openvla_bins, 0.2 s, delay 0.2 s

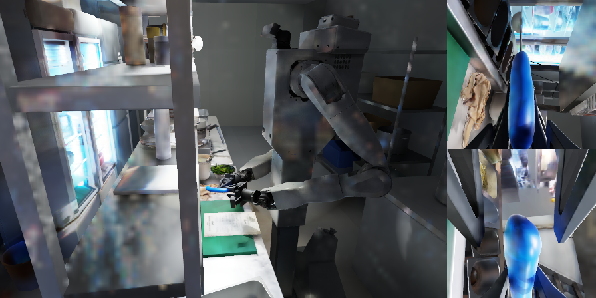R -20 203 1362, -65 27 -71, -10 -96 -27, 20. L 25 208 1332, -81 -8 58, -10 -96 -28, 43. Camera 856, 0 -94 -34

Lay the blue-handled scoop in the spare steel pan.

128 128 128 128 128 128 0 126 127 129 128 128 128 110
